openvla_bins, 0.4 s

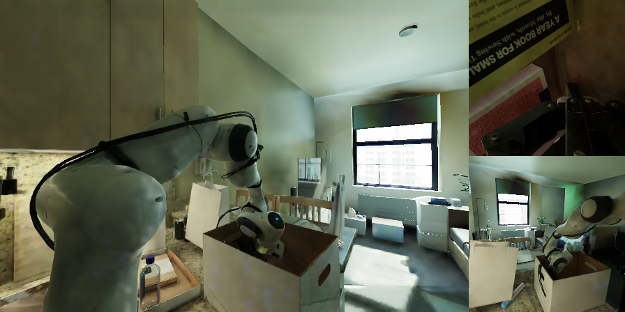R 84 509 904, -22 78 58, -41 -62 67, 0. Camera 541, -1 -100 1

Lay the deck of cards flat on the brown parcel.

128 134 128 128 128 128 1
